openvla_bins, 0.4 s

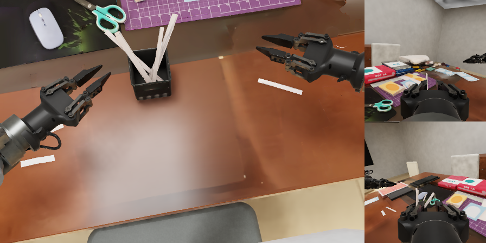R 156 -147 884, -88 -31 37, 45 -80 40, 28. L -152 -92 887, 69 -64 34, 72 61 -33, 25. Camera 1061, 0 -30 -95

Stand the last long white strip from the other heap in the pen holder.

128 128 128 128 128 128 82 128 128 127 128 128 128 73
